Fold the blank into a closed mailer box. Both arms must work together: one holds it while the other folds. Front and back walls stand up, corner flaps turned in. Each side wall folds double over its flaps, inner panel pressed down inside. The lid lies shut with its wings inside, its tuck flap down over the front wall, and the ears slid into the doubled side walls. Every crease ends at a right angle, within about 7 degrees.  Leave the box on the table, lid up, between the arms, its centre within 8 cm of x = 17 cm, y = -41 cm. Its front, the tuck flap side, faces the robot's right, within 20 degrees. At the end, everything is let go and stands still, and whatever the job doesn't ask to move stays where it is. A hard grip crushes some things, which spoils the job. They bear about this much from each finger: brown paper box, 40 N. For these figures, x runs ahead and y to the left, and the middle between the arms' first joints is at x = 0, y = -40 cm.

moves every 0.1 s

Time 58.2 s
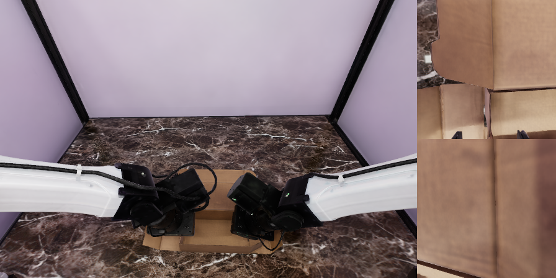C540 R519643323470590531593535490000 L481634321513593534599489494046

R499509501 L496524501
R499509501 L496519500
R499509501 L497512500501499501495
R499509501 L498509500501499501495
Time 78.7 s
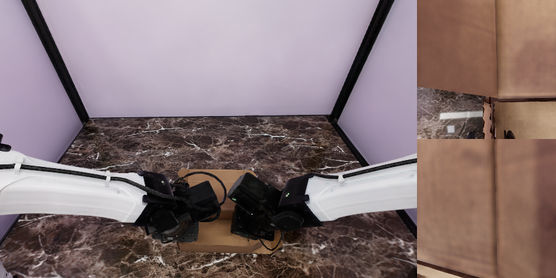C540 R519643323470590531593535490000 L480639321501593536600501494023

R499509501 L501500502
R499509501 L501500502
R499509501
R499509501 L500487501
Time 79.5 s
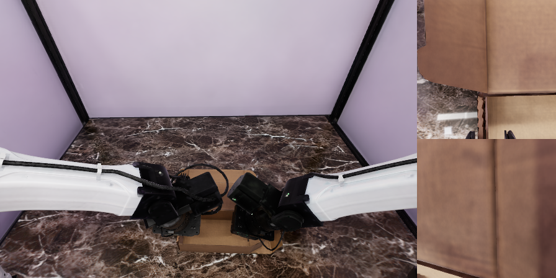C540 R519643323470590531593535490000 L482632322504593537600497495023

R499509501 L518461501498501480495
R499509501 L525481501497501479492
R499509501 L528497501496501480492
R499509501 L528508500497502482492
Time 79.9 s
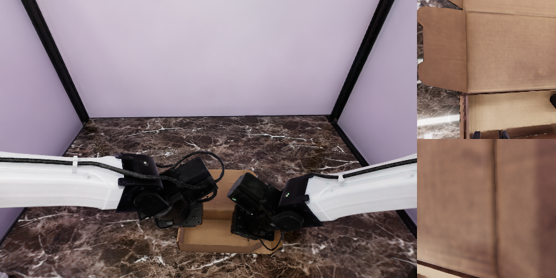C540 R519643323470590531593535490000 L488626323519591537598482495013

R499509501 L525515499496502484494
R499509501 L519521499497501487495
R499509501 L514528499497501491495
R499509501 L509535498497501494495
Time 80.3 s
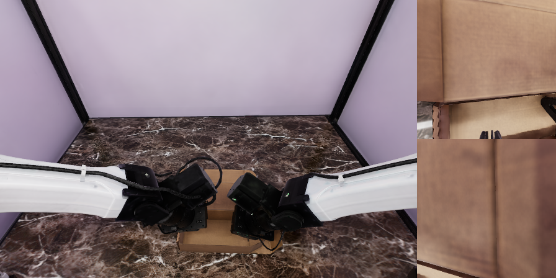C540 R519643323470590531593535490000 L492632324527589537596473495001

R499509501 L506537498497501496500
R499509501 L506530498497501496500
R499509501 L506523499498501496500
R500500500 L506516499498501496500
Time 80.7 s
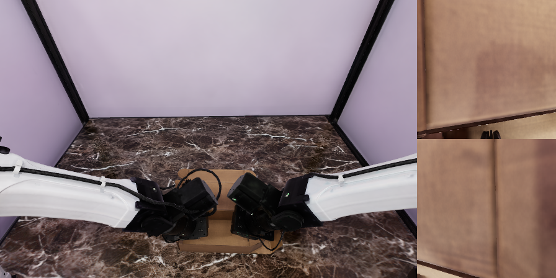C540 R519643323470590531593535490000 L492641323528589537596472495000

R500492499 L504513498498501496506
R500477499502499500500 L501512497497501497500
R499463499503500501500 L500512496497501498500
R497457502505500503500 L500511496497502498500
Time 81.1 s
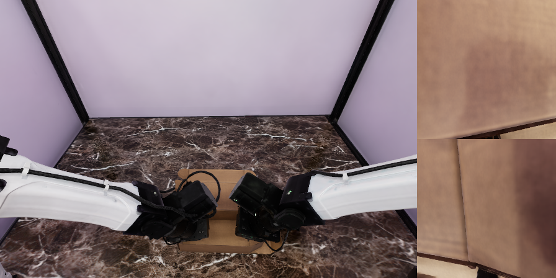C540 R524643320478594527596526489000 L493643324529588537595470495000

R490443507509502508500 L500510496497502499500
R480429513514502514500 L498511496497501499500
R470431518516502518500 L496511496497501500500
R469429521518503519500 L496512495497501501500
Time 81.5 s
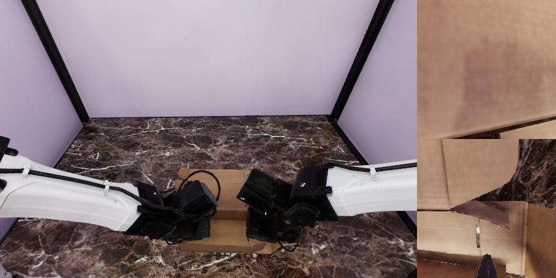C540 R529635317483595526597521490000 L494642324531587537595468495000

R478444512516504517500 L495512495497502501500
R485453503515504516500 L495512495497501502500
R488458499514503516500 L495512495497501502500
R486464504513504516500 L495512495496501502500
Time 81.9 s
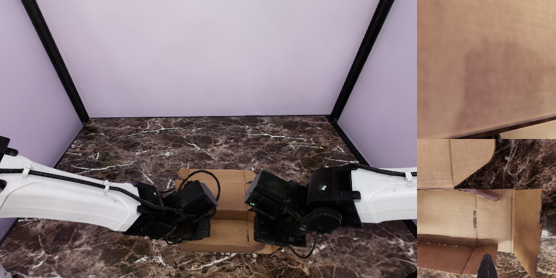C540 R533630312483594529598520492000 L494642324532587538595468495000

R485468507512504516500 L495512495497501502500
R482470508512504516500 L495512495497501502500
R482470507512504516500 L495512495497502502500
R479468508512503517500 L495512495497501502500
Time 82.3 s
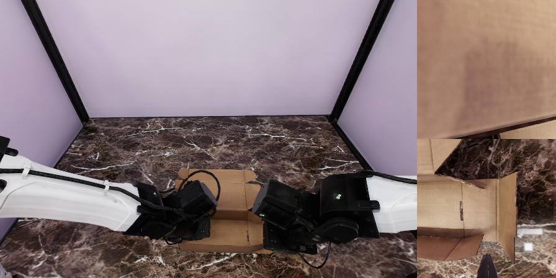C540 R537630309485594530598518491000 L494642324532587538595468495000

R477468510511504518500 L495512495497501502500
R477470511511504517500 L495512495496501502500
R476470510511504517500 L495512495497502502500
R476471510511503517500 L495512495497502502500
